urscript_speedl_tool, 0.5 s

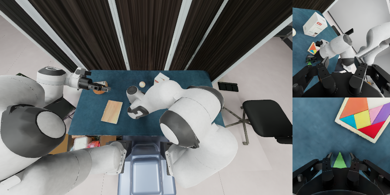R -88 857 284, 1 100 0, 68 -1 -74, 44. L -250 535 293, 95 29 -14, 16 -81 -57, 68. Camera 879, 0 92 40, 100 0 0

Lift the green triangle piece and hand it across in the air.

speedl(in_tool([0.001, 0.001, -0.009, 0.00, 0.00, 0.00]), a=5) # right
rq_move(124) # right
speedl(in_tool([0.000, 0.000, 0.000, 0.00, 0.00, 0.00]), a=5) # left
rq_move(52) # left
